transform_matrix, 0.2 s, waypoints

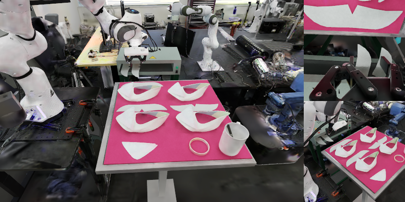R 459 334 126, -2 23 -97, -100 -5 1, 61. Camera 531 -680 632, 2 78 -63, 100 -4 0
matrix: 0.049 -0.999 -0.023 0.459 -0.972 -0.053 0.227 0.334 -0.228 0.012 -0.974 0.126; gripper: 0.061

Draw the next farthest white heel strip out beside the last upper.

matrix: 0.147 -0.989 -0.003 0.453 -0.956 -0.143 0.257 0.361 -0.255 -0.035 -0.966 0.095
